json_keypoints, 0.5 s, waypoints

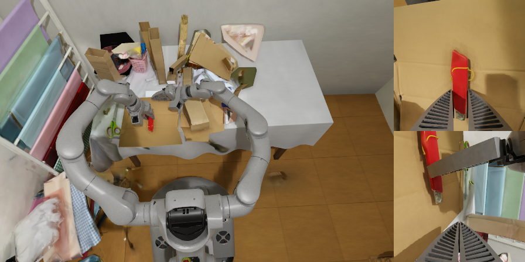R 648 158 98, 27 84 -47, 7 47 88, 0. L 544 183 55, 20 -18 -96, 4 98 -18, 26. Camera -147 -30 1165, 47 -3 -88, -8 -100 -1
{"right": {"points": [615.8, 57.4, 154.6, 647.2, 153.6, 89.2, 648.6, 163.0, 106.8]}, "left": {"points": [520.2, 205.4, 170.1, 545.3, 206.1, 50.5, 543.6, 160.8, 58.7]}}

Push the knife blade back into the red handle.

{"right": {"points": [620.2, 53.1, 166.6, 651.3, 149.3, 101.2, 652.8, 158.7, 118.8]}, "left": {"points": [518.8, 205.4, 163.8, 543.3, 198.4, 45.4, 542.3, 167.4, 51.3]}}
